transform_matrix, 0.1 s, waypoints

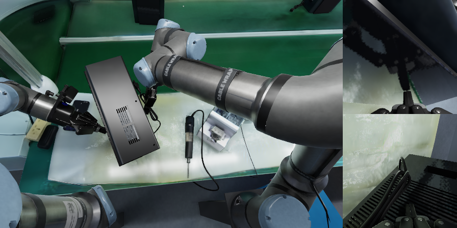R 401 31 147, -62 32 -72, -77 -8 63, 1. L 334 189 148, -27 -80 -54, -81 -12 58, 1. Camera 77 0 753, 44 -10 -89, -11 -99 5
right matrix: -0.146 -0.773 -0.617 0.401 -0.944 -0.078 0.322 0.031 -0.297 0.629 -0.718 0.147; gripper: 0.001
left matrix: 0.524 -0.808 -0.269 0.334 -0.589 -0.116 -0.800 0.189 0.615 0.578 -0.537 0.148; gripper: 0.001

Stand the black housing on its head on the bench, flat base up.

right matrix: -0.103 -0.872 -0.478 0.396 -0.920 -0.098 0.378 0.044 -0.377 0.479 -0.793 0.173; gripper: 0.000
left matrix: 0.401 -0.898 -0.181 0.336 -0.627 -0.124 -0.769 0.195 0.668 0.422 -0.613 0.168; gripper: 0.000
